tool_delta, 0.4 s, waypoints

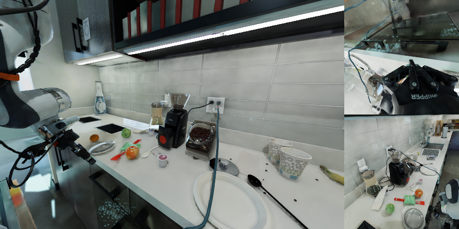R -345 321 430, 58 80 12, -66 38 65, 0. Camera 355, 1 21 98, 100 -4 0

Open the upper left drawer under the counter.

R513530503496499500501
